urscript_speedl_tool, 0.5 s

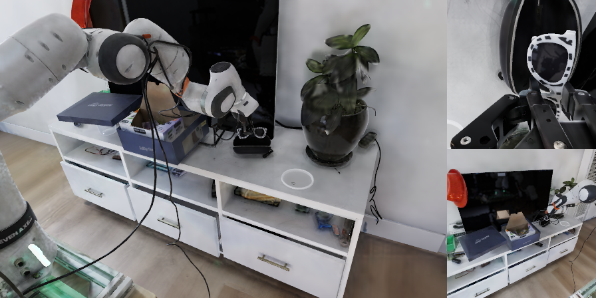R 71 608 1057, 29 90 32, 8 -36 93, 27. Camera 722, -4 54 84, 100 7 0

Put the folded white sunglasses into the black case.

speedl(in_tool([-0.002, 0.000, 0.001, 0.00, 0.00, 0.00]), a=5)
rq_move(255)
